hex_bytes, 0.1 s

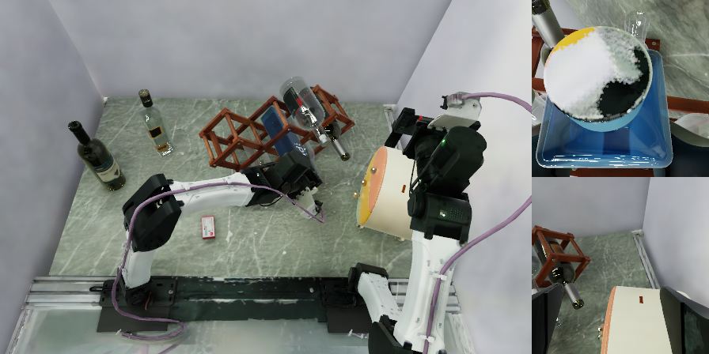R 353 525 454, 22 11 97, 98 1 -22, 87. L 133 788 519, 58 61 54, -58 78 -24, 58. Camera 947, 3 85 52, 100 -4 0

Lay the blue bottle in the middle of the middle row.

8008008008008008000027F38838077817D0814C9E
